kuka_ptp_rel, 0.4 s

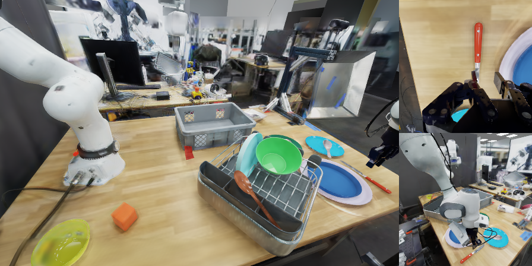R joints -31 29 0 -134 1 164 -31, 434 -261 79, 0 0 -100, 3 100 0, 36. Camera 177 574 527, 80 -25 -55, -28 -96 3

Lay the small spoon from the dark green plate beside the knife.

PTP_REL {A1 7.12, A2 2.38, A3 -1.23, A4 5.04, A5 2.13, A6 -2.58, A7 12.21}
